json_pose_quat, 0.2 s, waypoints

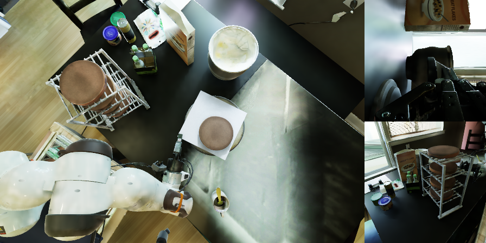R 425 -327 122, 92 38 -1, 1 1 100, 3. Camera 430 -375 968, 7 9 -99, 54 -84 -4
{"arm": {"position": [0.425, -0.327, 0.122], "rotation": [0.394, 0.393, 0.592, 0.583], "gripper": 0.003}}

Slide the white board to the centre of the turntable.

{"arm": {"position": [0.429, -0.335, 0.116], "rotation": [0.392, 0.397, 0.586, 0.588], "gripper": 0.000}}
